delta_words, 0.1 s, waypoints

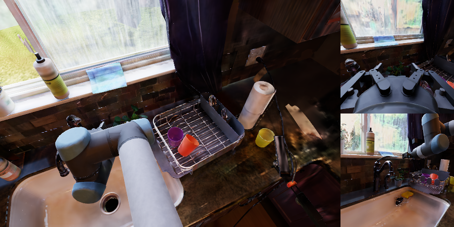R -210 577 419, 0 29 96, 100 -2 0, 85. Camera 861, 0 77 63, 100 0 0

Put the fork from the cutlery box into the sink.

R right 67 down 26 away 57 tipnear 8 ccw 3 tipright 9 open 1
